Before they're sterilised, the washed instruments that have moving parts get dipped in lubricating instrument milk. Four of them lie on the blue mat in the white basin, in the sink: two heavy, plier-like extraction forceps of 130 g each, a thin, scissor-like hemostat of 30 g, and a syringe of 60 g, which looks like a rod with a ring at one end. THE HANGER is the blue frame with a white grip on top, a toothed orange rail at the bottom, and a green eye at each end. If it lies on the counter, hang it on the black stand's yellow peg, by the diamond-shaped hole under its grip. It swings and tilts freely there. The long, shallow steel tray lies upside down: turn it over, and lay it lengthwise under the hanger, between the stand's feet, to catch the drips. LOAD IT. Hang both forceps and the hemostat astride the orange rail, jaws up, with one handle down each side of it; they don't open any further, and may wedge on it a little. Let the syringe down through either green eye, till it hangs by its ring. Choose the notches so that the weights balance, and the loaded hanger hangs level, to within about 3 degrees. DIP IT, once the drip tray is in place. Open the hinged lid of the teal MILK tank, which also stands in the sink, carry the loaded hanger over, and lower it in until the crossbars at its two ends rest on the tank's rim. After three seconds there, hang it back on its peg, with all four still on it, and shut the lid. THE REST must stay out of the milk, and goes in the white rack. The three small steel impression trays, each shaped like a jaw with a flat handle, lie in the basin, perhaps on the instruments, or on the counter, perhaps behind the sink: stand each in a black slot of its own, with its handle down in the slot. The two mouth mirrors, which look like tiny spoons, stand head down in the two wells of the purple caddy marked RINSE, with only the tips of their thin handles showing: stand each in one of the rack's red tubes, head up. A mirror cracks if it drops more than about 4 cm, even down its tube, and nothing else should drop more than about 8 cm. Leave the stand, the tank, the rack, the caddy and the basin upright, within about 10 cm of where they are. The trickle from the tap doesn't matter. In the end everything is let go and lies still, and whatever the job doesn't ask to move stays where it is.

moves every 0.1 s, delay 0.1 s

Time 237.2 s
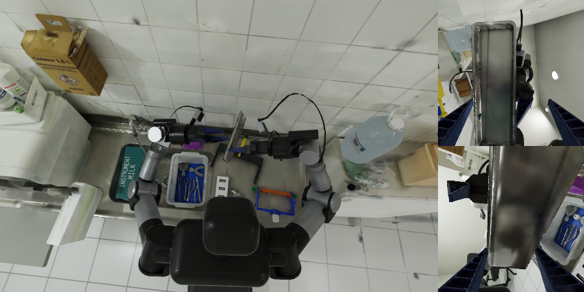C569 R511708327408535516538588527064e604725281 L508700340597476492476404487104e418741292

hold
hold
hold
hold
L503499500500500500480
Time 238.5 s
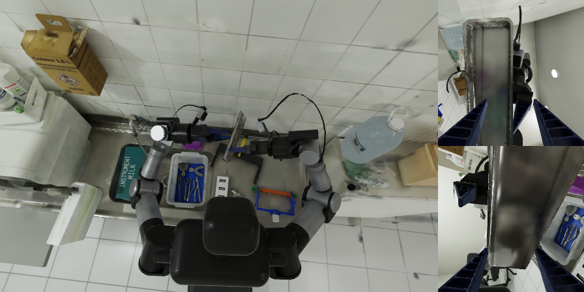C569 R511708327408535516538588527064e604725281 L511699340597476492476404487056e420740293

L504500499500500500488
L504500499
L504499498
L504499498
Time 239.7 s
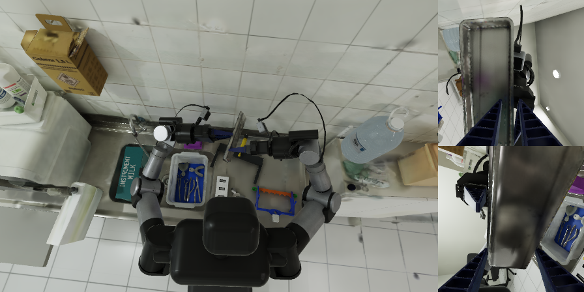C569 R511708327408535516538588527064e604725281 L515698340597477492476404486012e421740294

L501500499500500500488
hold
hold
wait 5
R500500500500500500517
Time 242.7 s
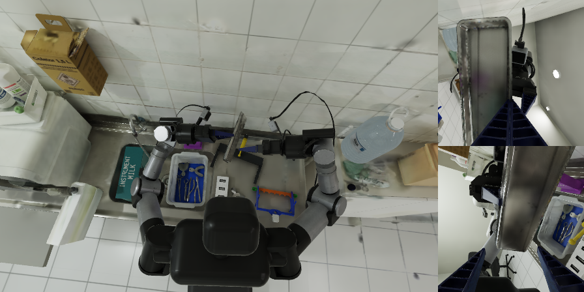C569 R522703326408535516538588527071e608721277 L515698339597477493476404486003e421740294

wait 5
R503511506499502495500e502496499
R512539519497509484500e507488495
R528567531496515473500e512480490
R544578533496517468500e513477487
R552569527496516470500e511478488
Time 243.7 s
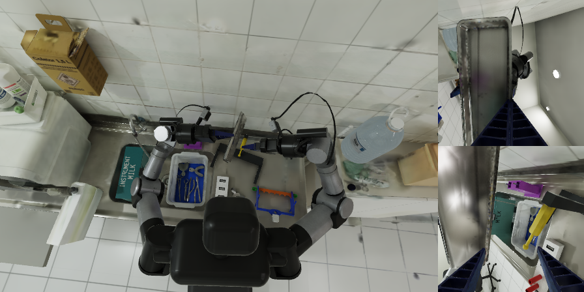C569 R534727338429564530570571513071e611716274 L515698339597477493476404486003e421740294

R539543514497511480500e507485492
R516517504499504492500e503493496
R502503500
hold
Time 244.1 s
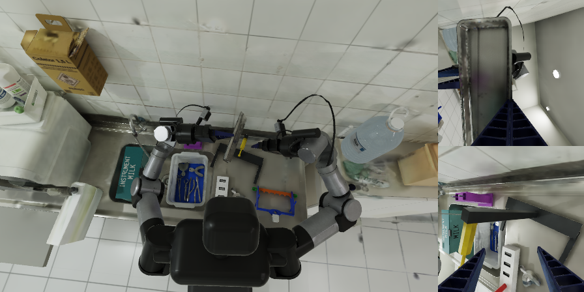C569 R544738341445576534582558504071e613711272 L515698339597477493476404486003e421740294

hold
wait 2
R500508501500501498500e500500501
R503528502498503493500e499502501
R507553501496504487500e498505502
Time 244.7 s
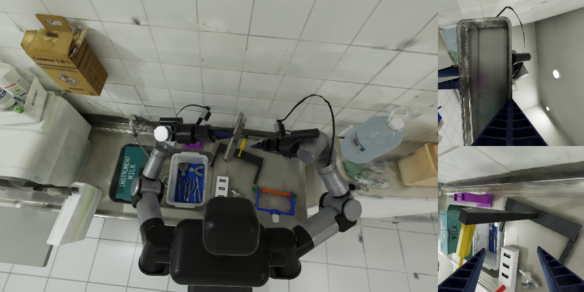C569 R545743342449578535584554502071e613712272 L515698339597477493476404486003e421740294

R509570498496504483500e498508502
R509577492497503482500e498509502
R509575485497500483500e498510501
R507566481497498485500e498509501
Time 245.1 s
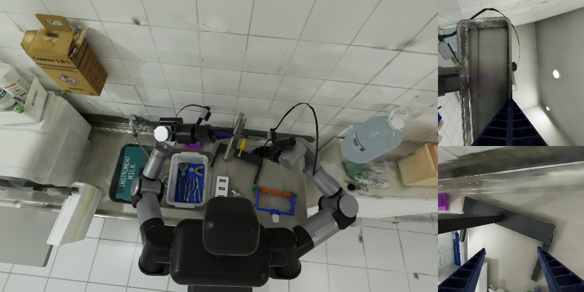C569 R550772341472590535595531496071e613715272 L515698339597477493476404486003e421740294

R504550483499498489500e498507501
R501530488500498494500e499505500
R499512494e500502500
R499503498
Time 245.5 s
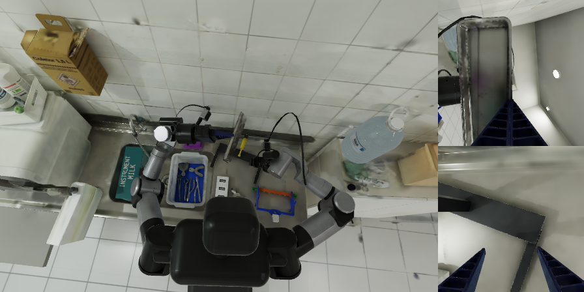C569 R552786336481592533598520498071e612717272 L515698339597477493476404486003e421740294

hold
hold
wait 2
R499503500500500500478
R500507500500500500478
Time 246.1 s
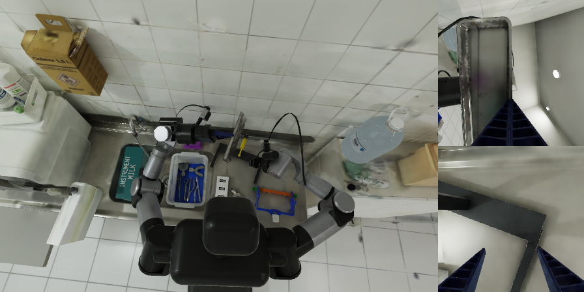C569 R551786336481592534598520498061e612717272 L515698339597477493476404486003e421740294

R499510500499500500466
R500511499499500500477
R500511500500500500470
R501511499500500500480
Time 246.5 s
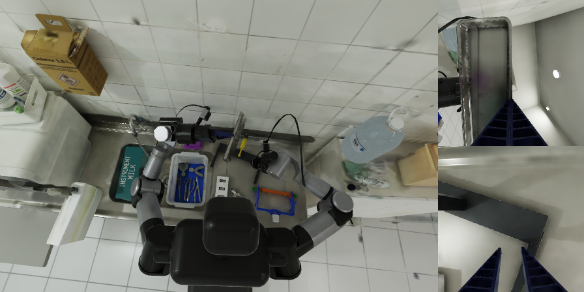C569 R551790336481592534598520498019e612719273 L515698339597477493476404486003e421740294

R500511499499500500482
R500511500499500500492
R500511500
R501511500
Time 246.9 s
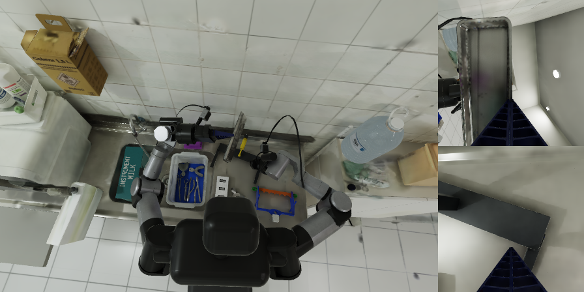C569 R551794336481592533598521498000e611720273 L515698339597477493476404486003e421740294

R502508503
R503505507
R503502509
R503500510
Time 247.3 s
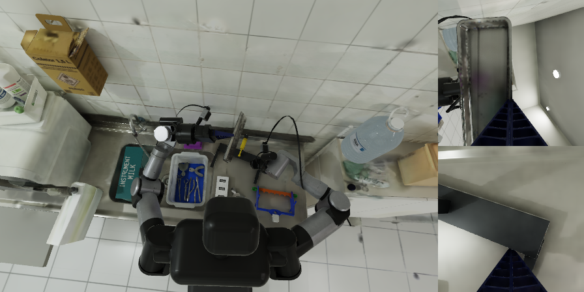C569 R551797337481593532598521498000e611722273 L515698339597477493476404486003e421740294

R505498513
R507498516
R506497516
R506497515
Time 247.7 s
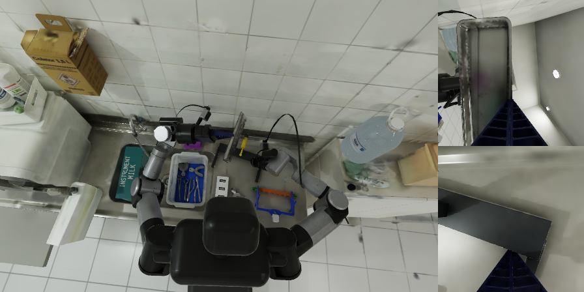C569 R553797340481593531598521498000e610722274 L515698339597477493476404486003e421740294

R505497515
R506497515
R506497515
R505497515
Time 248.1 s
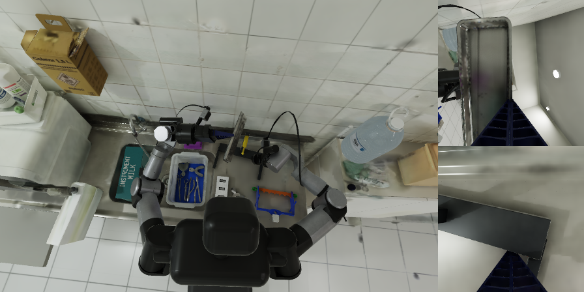C569 R554797344481593531598521498000e608723276 L515698339597477493476404486003e421740294

R506497516
R506496516
R505496515
R505496514
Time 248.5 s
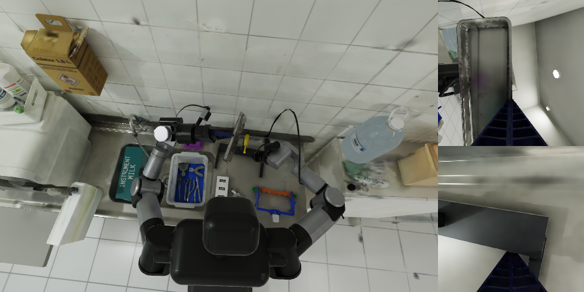C569 R555797347481593531598521498000e607723277 L515698339597477493476404486003e421740294

R504496513
R504496513
R504496512
R504496512
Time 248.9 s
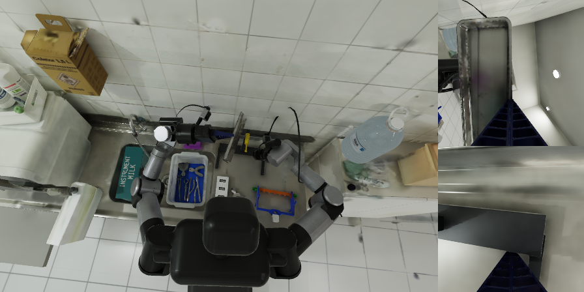C569 R556797350481593531598521498000e606723278 L515698339597477492476404486003e421740294

R503496511
R502496509
R502496507
R502497506
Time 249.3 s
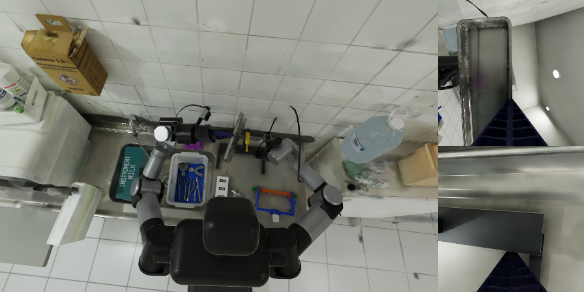C569 R557797351481593531598521498000e607722278 L515698339597477492476404486003e421740294

R501497506
R501497506
R501497506
R502497506
R502497506
R501487500502501500514
R502477494502501501506
R504465486502500505515
R508460481501500508510
R512457480501499509527
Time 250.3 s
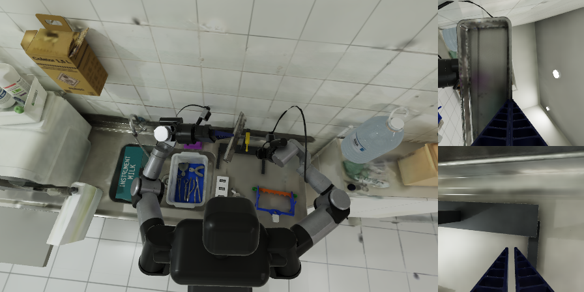C569 R559784346475591533596527497017e612716272 L515698339597477492476404486003e421740294

R511456480501499510520
R512456481501500510529
R512457481501500510520
R512457481501500510529
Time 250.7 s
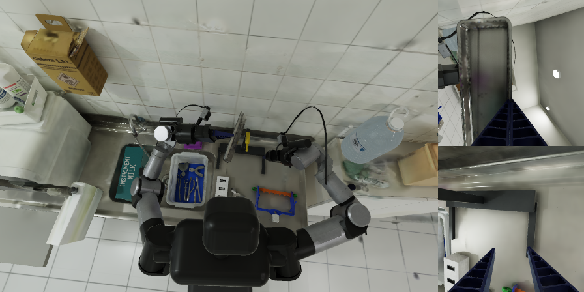C569 R563766337461586533591542499054e619704259 L515698339597477492476404486003e421740294

R513457480501500510520
R513457480500500510529
R514457481500501509520
R510475491501502505510
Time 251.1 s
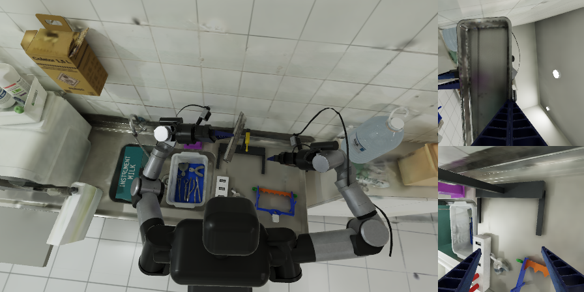C569 R567747328447578533583556500091e621691248 L515698339597477492476404486003e421740294

R506495499
R501503499
hold
hold
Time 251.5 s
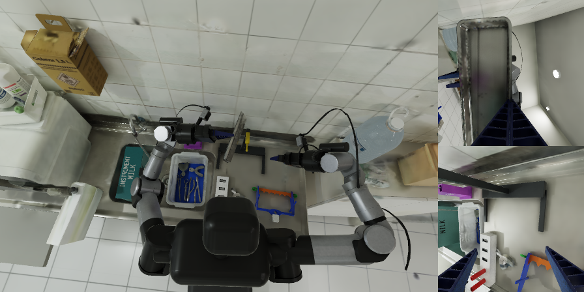C569 R568745328448578534583556499092e620684244 L515698339597477492476404486003e422740294

L507504493504502504498e500497502
L525517474515505513498e501488507
L543536451530510524498e502477512
L546556437542515532498e504467516
L533572440549518535498e504460516
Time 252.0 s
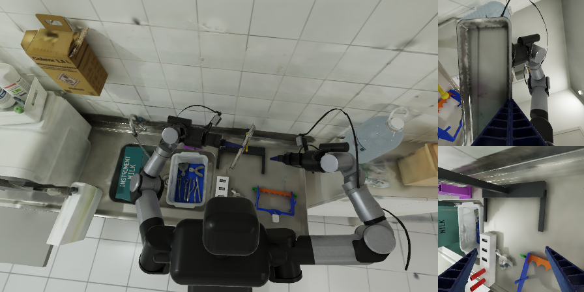C569 R568746328448578534583556499092e620684244 L529713323597514479502413451003e422731298

L513580455553519535498e503457514
L495576473551519533498e503457510
L483562488545518529498e503460507
L480544499535515523498e503468504
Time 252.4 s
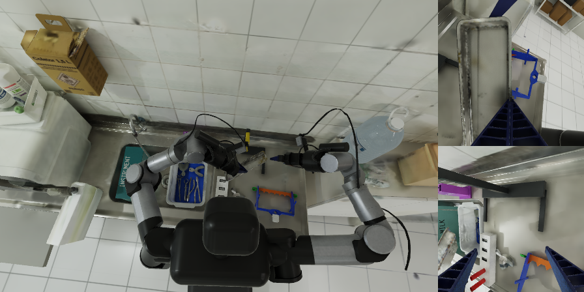C569 R568746328448578534583556499092e620685244 L530744311571570488512472405003e423716303

L485524502521510514498e502481502
L493509502508504505498e501492500
L498502501
hold
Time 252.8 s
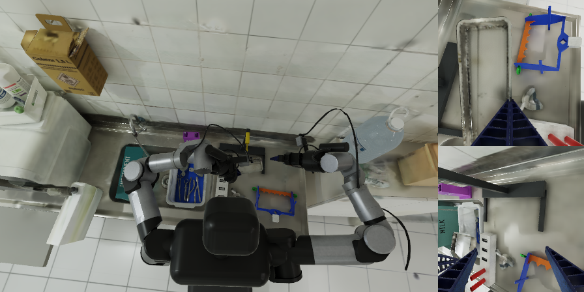C569 R568746328448578534583556499092e620685244 L526750312561579496506491401003e424710303

hold
hold
L502505504502500501498e504500501
L506520510505501505498e511502503
L510539517508502508498e521504506
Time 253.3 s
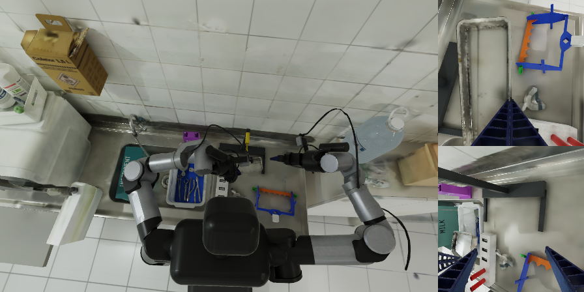C569 R568746328448578534583556499092e620685244 L527753314559581499506495400003e427710304

L510554522512503512498e527507506
L508561525515504514498e531508505
L507560524517507515498e532507504
L503553523517507514498e529506502
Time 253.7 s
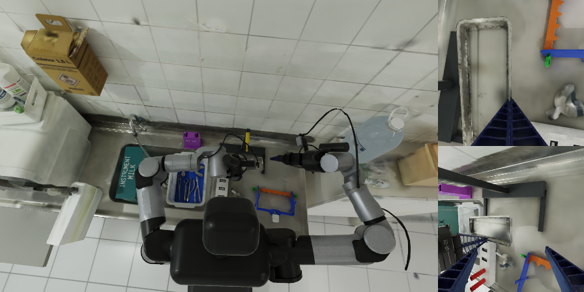C569 R568746328448578534583556499092e620685244 L530773323546588512500513401003e436713306

L501540518514507511498e523505501
L499524512509505507498e514503500
L500509505504502503498e506501500
L500501502
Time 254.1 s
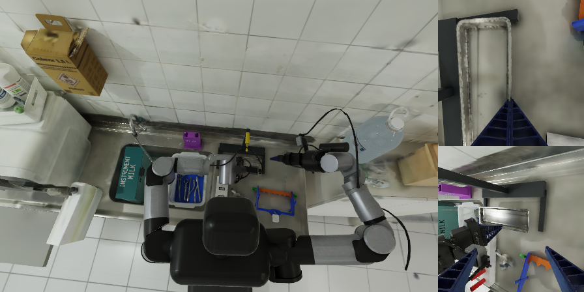C569 R568746328448578534583556499092e620685244 L531787329535591524488529405003e444715306

hold
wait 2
L500501502
L500502502
L500503501
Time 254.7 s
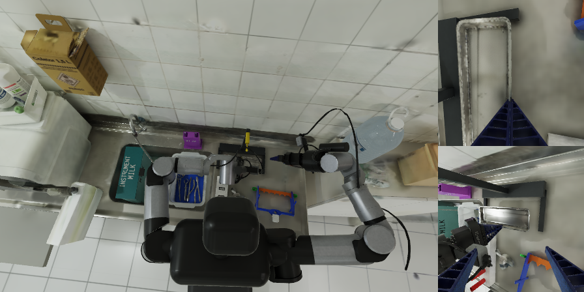C569 R568746328448578534583556499092e620685244 L531788329535591524489530405003e445715306

L500504501
L500504501
L501503501
L501503501
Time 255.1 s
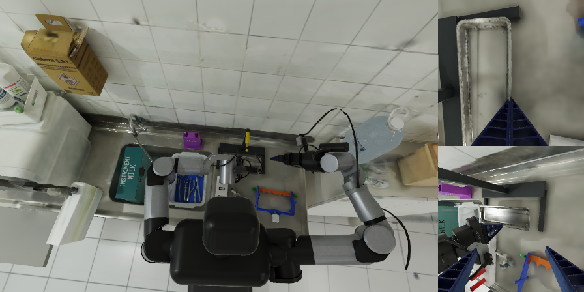C569 R568746328448578534583556499092e620685244 L531789330535591524488530405003e445715306

L500504501
L500504501
L500504501
L501504501
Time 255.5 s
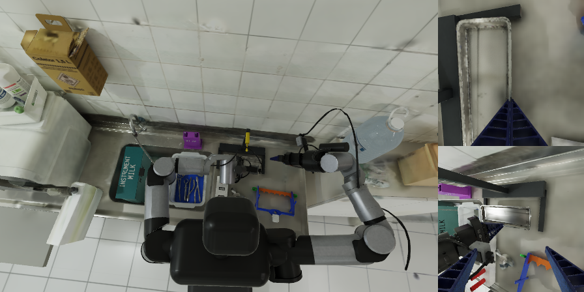C569 R568746328448578534583556499092e620685244 L531790330535591524488530405003e445716306

L500504501
L500503500
L500503501
L501504501
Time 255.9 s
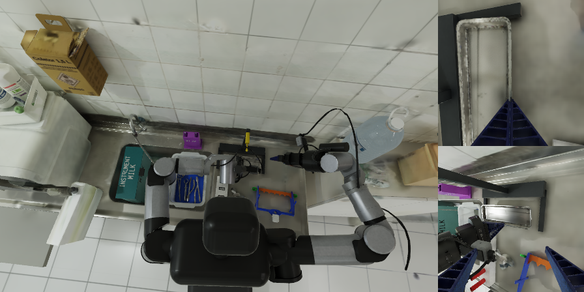C569 R568746328448578534583556499092e620685244 L531791331535591524488530405003e445716306

L501504501
L500504501
L500503501
L500504500
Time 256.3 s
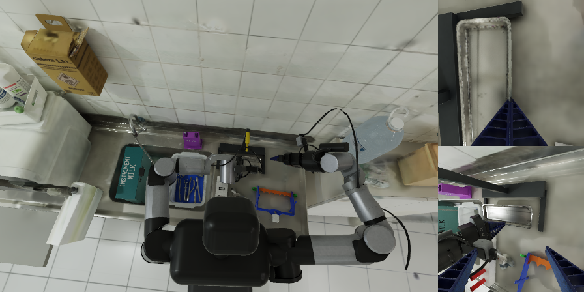C569 R568746328448578534583556499092e620685244 L531792331535591524489530405003e445717306

L501504500
L500504501
L500504501
L500504501
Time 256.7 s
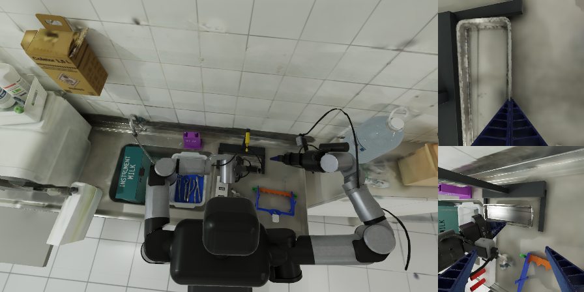C569 R568746328448578534583556499092e620685244 L531793332535591524489530405003e446718306

L500504500
L500503501
L500504500
L501504500
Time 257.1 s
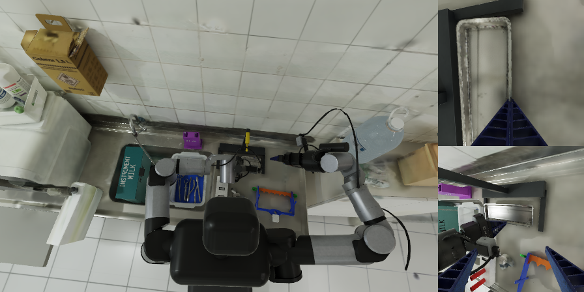C569 R568746328448578534583556499092e620685244 L531794332535591524488530405003e446718306

L501504500
L500504501
L500504500
L500504500
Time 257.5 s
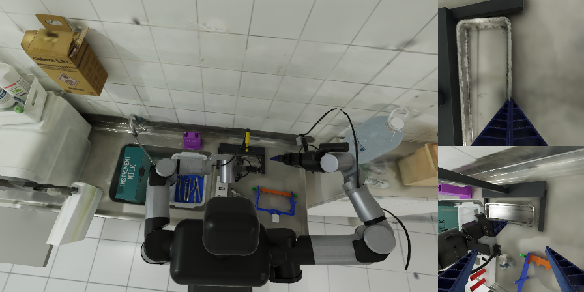C569 R568746328448578534583556499092e620685244 L531795332535591524488530405003e446719306

L501504500
L500504500
L500504500
L500504500
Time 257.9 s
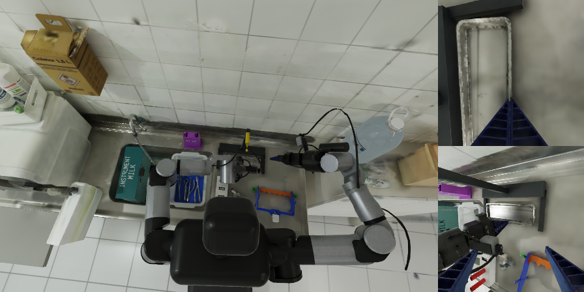C569 R568746328448578534583556499092e620685244 L532796332535590524488530405003e446719306

L500504500
L499505500
L500500500
L500500500
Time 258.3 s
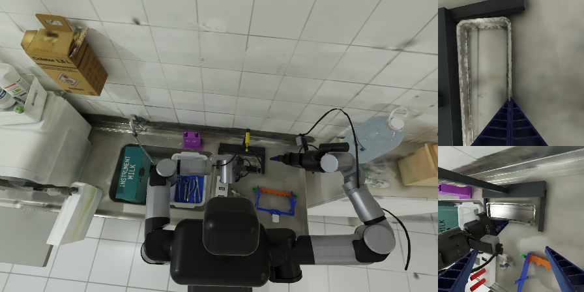C569 R568746328448578534583556499092e620685244 L532796333535590525488530405003e446720306

hold
hold
L500500499500500500514
L500500499500500500505
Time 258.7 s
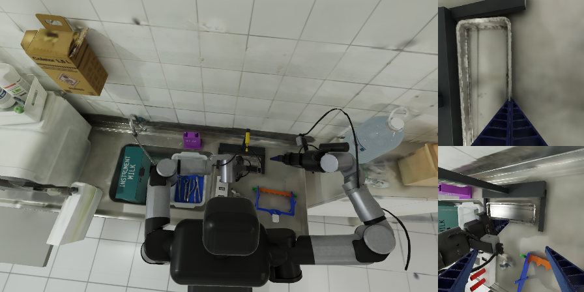C569 R568746328448578534583556499092e620685244 L532796333535590524488530405005e447720306

L500500499500500500505
L500499500
L500499500500500499508
L500498500500500499506
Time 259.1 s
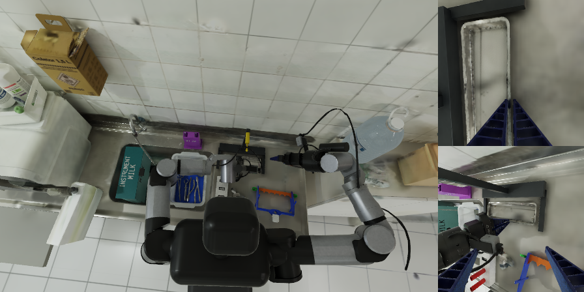C569 R568746328448578534583556499092e620685244 L532796333535590524488530405012e446719306

L500498500500500500513
L500498500500500500510
L495485488500500500519
L490472477500500500514
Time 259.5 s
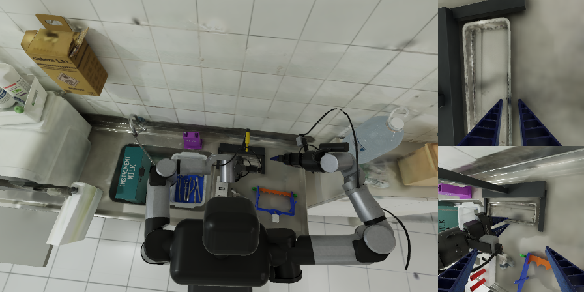C569 R568746328448578534583556499092e620685244 L531794331535591524489530405030e445718306

L495478484501501499508
L499493495
hold
hold
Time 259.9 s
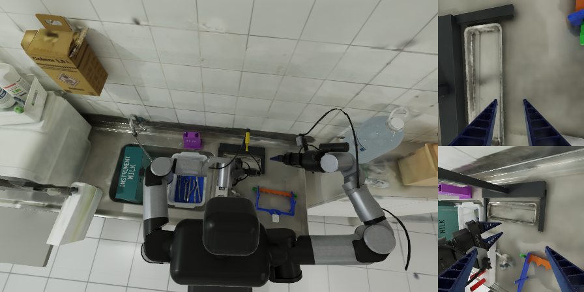C569 R568746328448578534583556499092e620685244 L529789327536590525489531405037e443715306

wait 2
L499500497500502502500e501499500
L498500489499507505500e505498500
L496500478498514509500e509496501
L493498471497519512500e512494501
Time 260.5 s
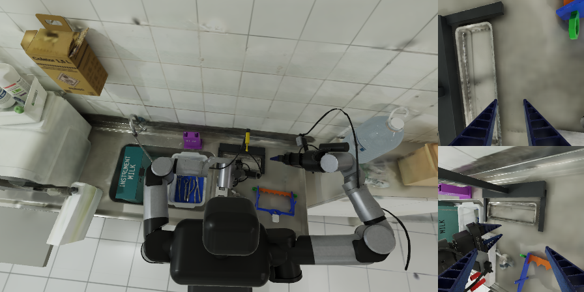C569 R568746328448578534583556499092e620685244 L528789323531593520476528407037e445715306

L491496466496523514500e515493500
L490494464496526514500e516493500
L488493465496526513500e515493500
L488492468495523512500e514494499
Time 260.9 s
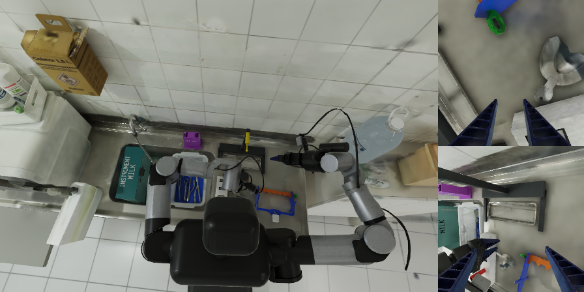C569 R568746328448578534583556499092e620685244 L523788308515599505440514421037e449712306

L490493475496519509500e512495499
L494495486497512505500e507496499
L497497494499505502500e503498500
L500499499
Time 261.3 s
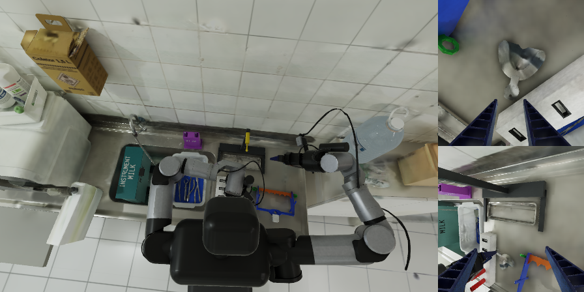C569 R568746328448578534583556499092e620685244 L520786301507600499425504433037e453711306

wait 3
L501501500
L501502500
L500503500
L499504500
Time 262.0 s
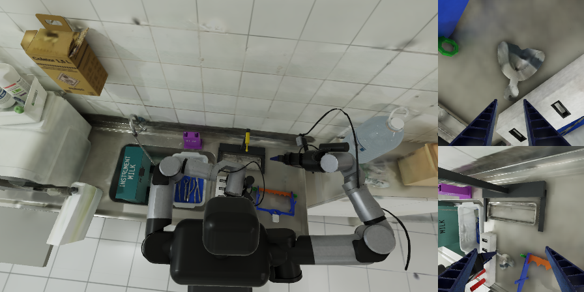C569 R568746328448578534583556499092e620685244 L520786300507600499425505434037e453711306

L499504500499500499500
L500502500
L500502501
L500503500
